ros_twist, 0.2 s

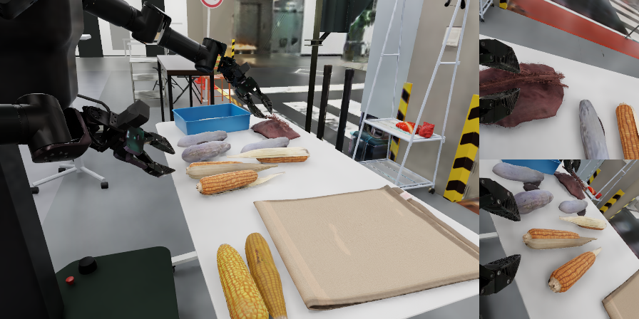R 244 -41 67, 75 30 -59, -11 -82 -56, 56. L 660 320 77, 54 -43 -72, -84 -21 -51, 27. Camera 189 -874 426, 26 88 -40, 96 -28 0

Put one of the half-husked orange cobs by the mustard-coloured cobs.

right_twist: {linear: {x: 0.000, y: 0.000, z: 0.000}, angular: {x: 0.00, y: 0.00, z: 0.00}}
right_gripper: {position: 0.056}
left_twist: {linear: {x: 0.001, y: 0.000, z: 0.008}, angular: {x: 0.00, y: 0.00, z: 0.00}}
left_gripper: {position: 0.027}
